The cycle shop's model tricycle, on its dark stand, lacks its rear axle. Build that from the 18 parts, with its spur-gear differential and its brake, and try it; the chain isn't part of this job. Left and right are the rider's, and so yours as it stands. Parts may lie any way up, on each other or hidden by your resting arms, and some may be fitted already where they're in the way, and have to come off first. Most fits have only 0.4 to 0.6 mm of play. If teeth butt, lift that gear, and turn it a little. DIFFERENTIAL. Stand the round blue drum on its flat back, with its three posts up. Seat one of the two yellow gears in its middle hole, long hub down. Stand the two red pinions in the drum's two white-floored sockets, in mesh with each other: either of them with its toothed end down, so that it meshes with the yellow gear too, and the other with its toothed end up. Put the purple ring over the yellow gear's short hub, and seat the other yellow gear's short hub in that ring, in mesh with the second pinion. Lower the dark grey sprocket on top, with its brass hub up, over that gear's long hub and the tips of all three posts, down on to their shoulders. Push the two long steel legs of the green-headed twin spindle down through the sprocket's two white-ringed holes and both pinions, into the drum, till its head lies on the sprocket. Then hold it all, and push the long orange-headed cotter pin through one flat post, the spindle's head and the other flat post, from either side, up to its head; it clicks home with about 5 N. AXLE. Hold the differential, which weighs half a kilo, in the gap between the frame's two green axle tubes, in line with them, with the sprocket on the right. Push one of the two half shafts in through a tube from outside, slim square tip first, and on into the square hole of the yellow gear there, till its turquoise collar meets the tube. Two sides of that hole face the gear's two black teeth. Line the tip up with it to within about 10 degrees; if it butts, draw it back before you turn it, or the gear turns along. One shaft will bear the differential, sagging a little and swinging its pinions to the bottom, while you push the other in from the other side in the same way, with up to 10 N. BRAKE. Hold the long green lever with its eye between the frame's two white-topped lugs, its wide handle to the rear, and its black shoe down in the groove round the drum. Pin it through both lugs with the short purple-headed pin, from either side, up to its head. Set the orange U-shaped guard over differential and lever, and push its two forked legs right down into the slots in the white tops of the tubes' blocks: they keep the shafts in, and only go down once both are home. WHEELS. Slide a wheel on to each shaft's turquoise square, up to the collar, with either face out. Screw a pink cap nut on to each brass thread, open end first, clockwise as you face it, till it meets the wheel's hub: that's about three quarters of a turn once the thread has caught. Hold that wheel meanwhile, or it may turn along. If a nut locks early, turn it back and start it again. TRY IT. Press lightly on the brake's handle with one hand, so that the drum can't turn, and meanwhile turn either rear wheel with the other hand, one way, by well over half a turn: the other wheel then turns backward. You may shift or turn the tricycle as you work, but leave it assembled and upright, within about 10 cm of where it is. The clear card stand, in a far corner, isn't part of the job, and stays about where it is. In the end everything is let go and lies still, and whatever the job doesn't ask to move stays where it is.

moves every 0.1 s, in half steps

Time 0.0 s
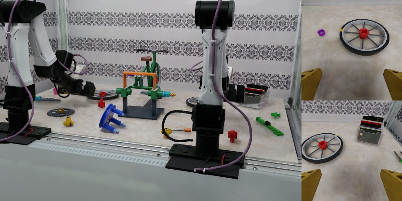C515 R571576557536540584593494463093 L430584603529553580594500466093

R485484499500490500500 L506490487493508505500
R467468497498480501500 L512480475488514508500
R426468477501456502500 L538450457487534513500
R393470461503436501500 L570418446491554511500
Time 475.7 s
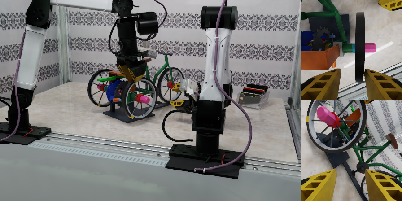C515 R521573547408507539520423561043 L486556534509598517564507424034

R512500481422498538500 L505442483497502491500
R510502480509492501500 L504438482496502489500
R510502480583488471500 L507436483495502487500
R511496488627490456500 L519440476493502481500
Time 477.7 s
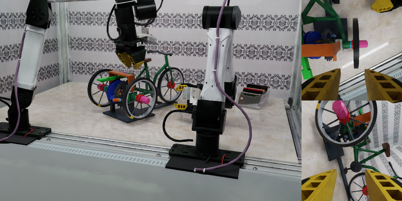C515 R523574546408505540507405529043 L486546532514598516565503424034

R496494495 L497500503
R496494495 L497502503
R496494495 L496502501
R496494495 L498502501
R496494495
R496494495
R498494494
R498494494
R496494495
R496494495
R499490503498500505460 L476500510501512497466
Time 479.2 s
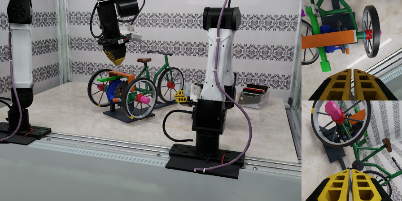C515 R523574546408504540515411542000 L471543538517597515556503417000

R522498571441542518500 L416496540503532490500
R532494599428558519500 L461504522502526493500
R541498623415572517500 L493514511499522496500
R553498647409586512500 L511518502497516499500
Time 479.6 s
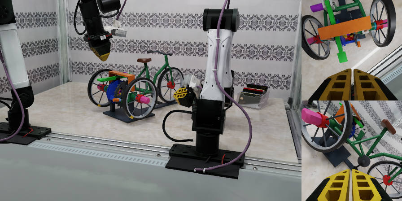C515 R523573552411507544530436571000 L462541542522596515548503413000

R564496655405592507500 L513516500497512499500
R568504652401596507500 L511516501497506499500
R572512647398596506500 L509516501
R572512642408592502500 L507514502
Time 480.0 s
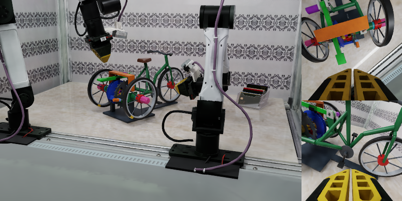C515 R526570568421523557552476582000 L462543541523596514545502411000

R573504638419588498500 L507508502
R553518621442572491500 L505504502
R530540606457558485500 L503504501
R529558577471548483500 L501504502
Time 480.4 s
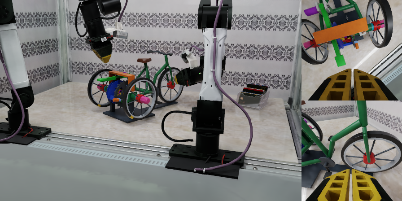C515 R526568581428535560565503576000 L463543542524596514545501411000

R537554557482544479500 L500504500
R549528551495542474500 L500504500
R552512552503538472500
R551512550505536471500
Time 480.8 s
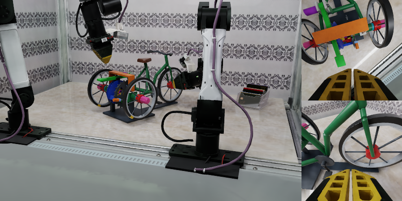C515 R525572582429539559567510574000 L463543542523596513545501411000

R549510551507536470500
R549508549507534470500
R545508546505530473500
R543506540506528475500
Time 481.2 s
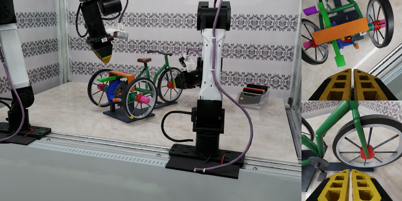C515 R527572584434541563571506571000 L463543542523596513545501411000

R540510531505526479500
R535516522502522482500
R529516517499518485500
R523516511498516488500
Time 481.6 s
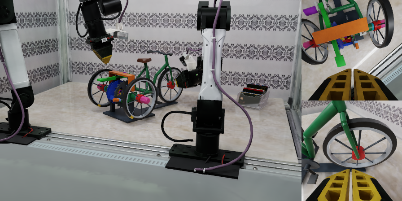C515 R529572587440542567575501566000 L463543542523596513545501411000

R520516508497512491500
R514512504497508492500
R509510501499506496500
R504506499
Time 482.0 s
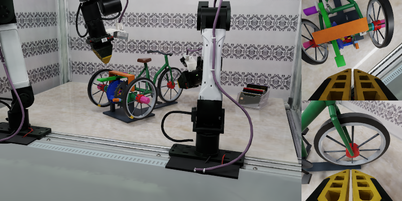C515 R532573588444545570578498563000 L463543542523596513545501411000

R499506498
R499506496
R496504495
R496504495
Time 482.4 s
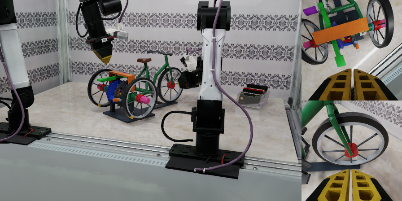C515 R532573588445545570578498562000 L463543542523596513545501411000

R496504495
R497502497
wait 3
R493502505498498501500
R489504510
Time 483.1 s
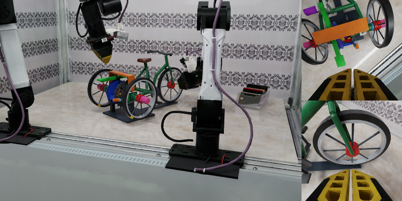C515 R531574588445545570578498563000 L463543542523596513545501411000

R485506518496498499500
R485504524
R490496531
R492492532497502499500
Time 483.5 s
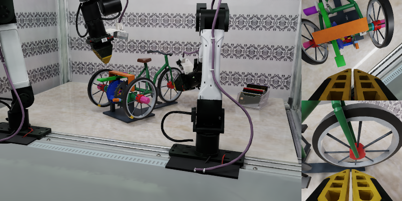C515 R528576589443546568576499565000 L463543542523596513545501411000

R492494532
R490496531496500499500
R485494529498498501500
R479490531498496501500
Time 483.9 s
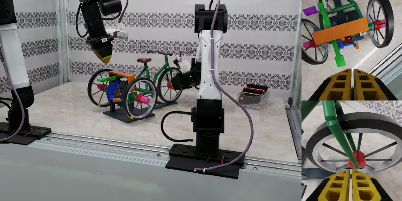C515 R525576593442546567575498566000 L463543542523596513545501411000

R476486529501492502500
R473480531503490501500
R470472536507488502500
R467464539513486500500
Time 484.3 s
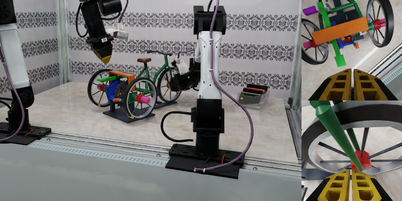C515 R523578594440549563574503568000 L463543542523596513545501411000

R466458542515484499500
R461458541516482499500
R457460540517480500500
R452460538517478500500
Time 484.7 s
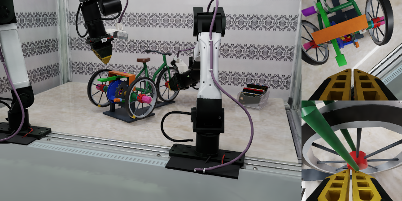C515 R523578597439550561572503570000 L463543542523596513545501411000

R449460535517478500500
R445460532515476501500
R443462530515476501500
R440462529516476503500
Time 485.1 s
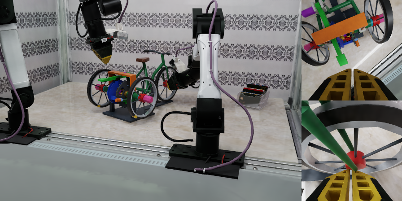C515 R521578600437550559569502572000 L463543542523596513545501411000

R443460524516476503500
R442460522516476503500
R440460523516476503500
R438460522517478505500
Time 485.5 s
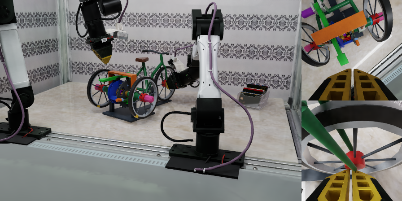C515 R520578602435550557567502574000 L463543542523596513545501411000

R441460518517480505500
R444460515517480505500
R446460515517480505500
R446460515517480505500
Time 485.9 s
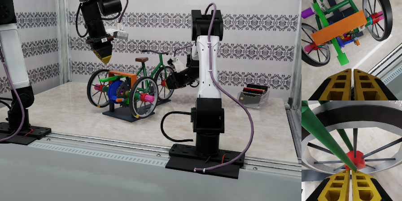C515 R520578603435550557566502575000 L463543542523596513545501411000

R445460513517482505500
R447460512517482505500
R447460512515482506500
R447460512515482506500
R439460515515478506500
R434460518515474506500
R429460522515472506500
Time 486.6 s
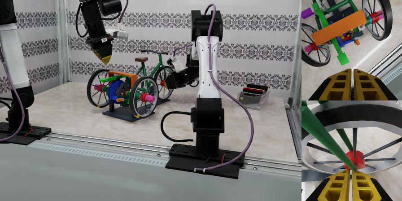C515 R519578604434550556565502576000 L463543542523596513545501411000

R427458521515470506500
R426458519515470506500
R424458518515470506500
R423458516515468506500
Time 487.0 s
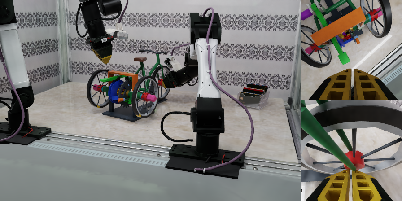C515 R516578607432551552562501579000 L463543542523596513545501411000

R422458512513468508500
R419458511513468508500
R419458509513468508500
R417458510513468508500
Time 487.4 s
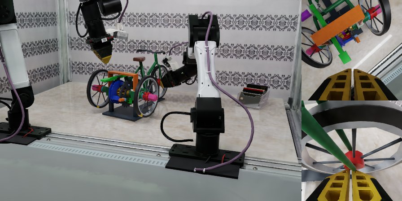C515 R514578609429551549558501582000 L463543542523596513545501411000

R414458509514466510500
R413458507514466510500
R412458503512466511500
R411458501512466511500
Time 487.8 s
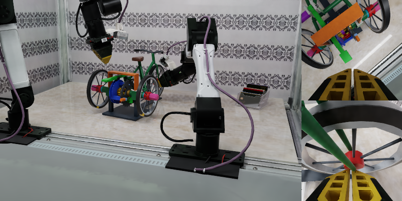C515 R511578612427551545553501585000 L463543542523596513545501411000

R411458499512466511500
R410458497512466511500
R409458495510466511500
R415460492511468513500
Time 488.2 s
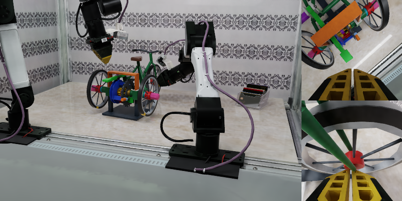C515 R509578614425552542549500587000 L463543542523596513545501411000

R415458492511468513500
R415456492511470513500
R413456492511470513500
R416456489511472513500
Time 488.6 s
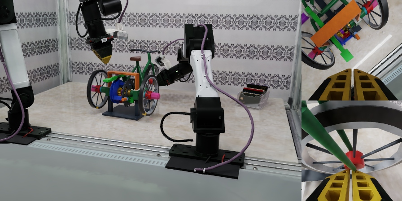C515 R507578615424552540546500589000 L463543542523596513545501411000

R421458487511474513500
R425458486511474513500
R425456486511474513500
R425456486511474513500
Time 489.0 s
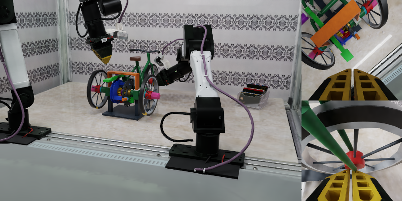C515 R506578615424552539545499589000 L463543542523596513545501411000

R426456483511476513500
R433458483509478514500
R442458484509480514500
R446460485509480514500
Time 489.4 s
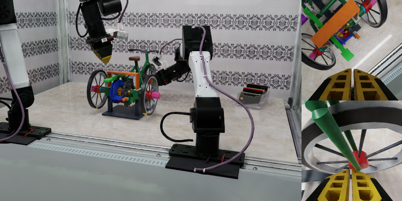C515 R504578615423551538543499590000 L463543542523596513545501411000

R446460485509480514500
R449460486509482514500
R449460486508482512500
R453460487508482512500
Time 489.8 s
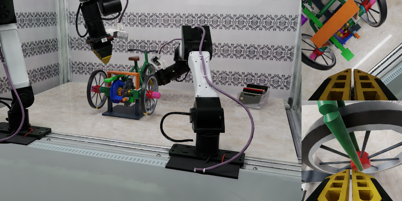C515 R502577615422550537542499591000 L463543542523596513545501411000

R457462487508484512500
R460464488508484510500
R462466488506486511500
R462466488506486511500
R462466488506486511500
R462466488506486511500
R473474490505488509500 L510518518501502497500
R482482491502492506500 L520538533502502495500
R494488494501496504500 L516566535501502497500
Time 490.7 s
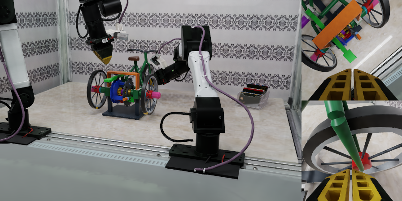C515 R502577615422550537541499591000 L463545544523596514547502412000

R505494496499498503500 L511588526498504501500
R514500497498500501500 L513566513500506500500
R522506497496502499500 L518534509501506496500
R533506493 L522512507501506491500
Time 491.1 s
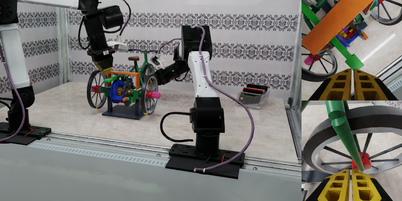C515 R502577615422550537541498591000 L463554546520597513547502412000

R544504487 L517508505502506493500
R557502480494502500500 L511510502501506496500
R567502475492502501500 L509512501499506496500
R589494471494504500500 L506510500499506498500
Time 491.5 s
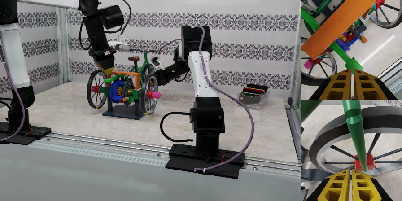C515 R502577613420549534537496593000 L464554547522597514546502411000

R612484470497506497500 L504508499
R627470462511508496500 L502504499
R626452454524504496500
R598442428547496494500
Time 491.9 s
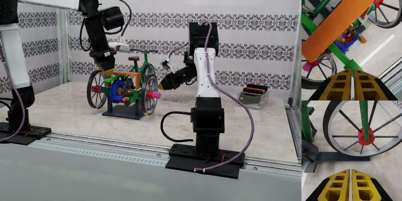C515 R513579607420549535537494593000 L465555546523596513544502410000

R571436418569488493500
R549444386588480491540
R539448374602476490540
R539454362615474490529
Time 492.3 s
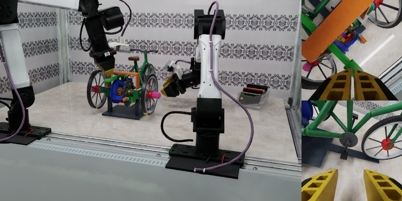C515 R514577585415537538524462589040 L465555546523596513544502410000

R539454357621474490505
R539456355627474488500
R534458353627474488500
R531462362626476484500
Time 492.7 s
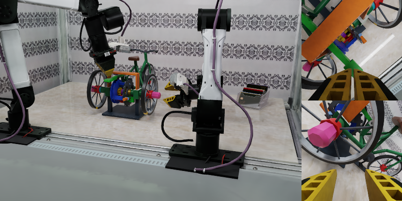C515 R515576559409517539511421560043 L465555546523596513544502410000

R528466372621480482500
R514472413607486480500
R504478446594494478500
R497484480578500479500
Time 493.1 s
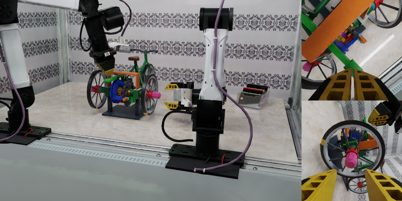C515 R514572545406505533500401514043 L465555546523596513544502410000

R494498496557504482500
R499500503534506488500
R510498505517512494500
R522506507503516497500
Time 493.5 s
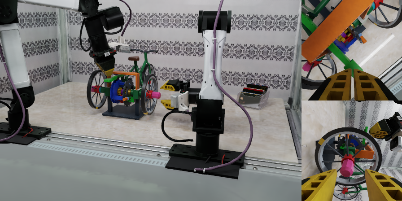C515 R511570544405503530494401490043 L465555546523596513544502410000

R523510507494516500500
R523514507488516502500
R523514507488516502500
R519514506488514502500
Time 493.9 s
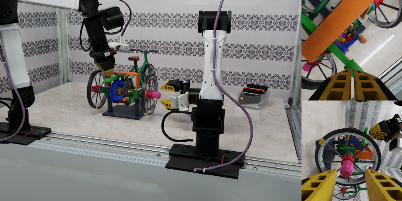C515 R511571544405503530493401489043 L465555546523596513544502410000

R518510509490514501500
R513508508490510501500
R508506506492506501500
R503504503494504500500
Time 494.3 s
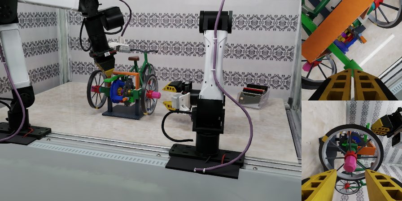C515 R513572544406504535494400494043 L465555546523596513544502410000

hold
hold
R500494500
R500492500506498500500
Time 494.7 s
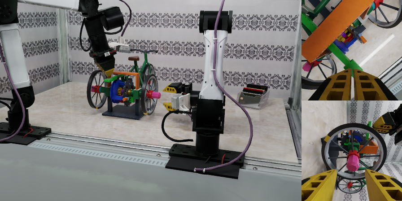C515 R513573545407505536494400496043 L465555546523596513544502410000

R500492500
R500492500
hold
hold
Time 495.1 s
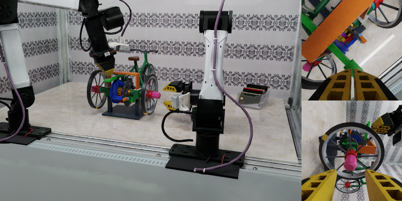C515 R513572545407504536493400493043 L465555546523596513544502410000

hold
hold
R499504498
R499506498
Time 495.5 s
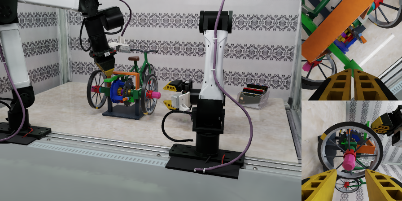C515 R513571545407503536493400493043 L465555546523596513544502410000

R499506498
R499504498
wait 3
R492500503 L496508499499500503500
R486502507499500498500 L493518498498500505500
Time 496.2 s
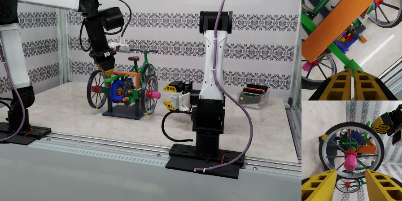C515 R513572545407504536494400494043 L464556546522597513544502410000

R479502512 L490526497496500506500
R476502515 L492528496496500506500
R472500516 L497522499
R473500520501502497500 L502520499
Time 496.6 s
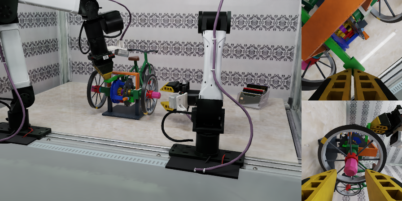C515 R510572545406504535494400494043 L463558546520597512545502411000

R474500522 L501524497
R472498524501504496500 L499526498
R480498522 L499526498
R483498523 L499526498
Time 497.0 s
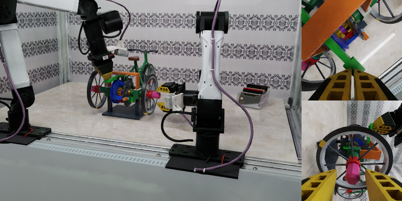C515 R507574546406506535493400497043 L463558546521597512545501411000

R483494523 L499526498498500505500
R480490522505502496500 L499526498498500505500
R477490521505502496500 L499526498498500505500
R477492519 L499526498498500505500
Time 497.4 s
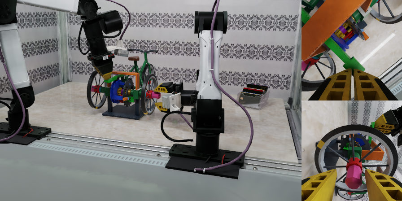C515 R505574547407506535492400498043 L463558546521597512545501411000

R479490518506502498500 L499526498498500505500
R483488519508502497500 L499526498498500505500
R489488517506502498500 L499526498498500505500
R493488515506502498500 L499526498498500505500
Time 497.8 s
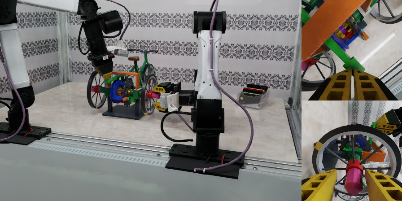C515 R504574548407507535492400497043 L463558546521597512545501411000

R492488513506500498500 L499526498498500505500
R492490513506500498500 L499526498498500505500
R492488513506500498500 L499526498498500505500
R493490511 L499526498498500505500
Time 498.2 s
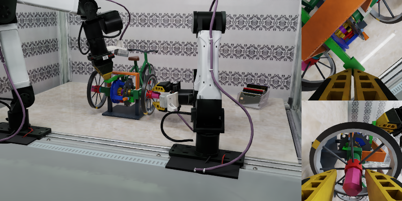C515 R503574549407507535492400497043 L463558546521597512545501411000

R496492506 L499526498498500505500
R499492503 L499526498498500505500
R499492503 L499526498498500505500
R498492501 L499526498498500505500
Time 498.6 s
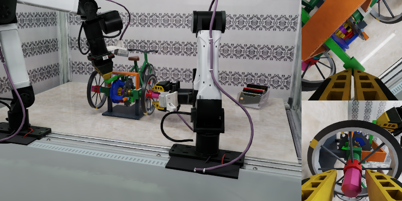C515 R503573549407507536491400496043 L463558546521597512545501411000

R500496500 L499526498498500505500
L499526498498500505500
L499526498498500505500
L499526498498500505500
R502498499500500500495 L503524497498500505506
R503498501500502500495 L506520498498502505500
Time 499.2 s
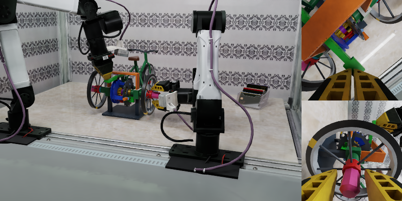C515 R503573549407507536491401495040 L463558546521597512545501411000

R503500501500502500492 L506520498498502505500
R503502501500500500492 L506520498498502505500
R503502501500500500492 L506520498498502505500
R503502501500500500492 L506520498498502505500
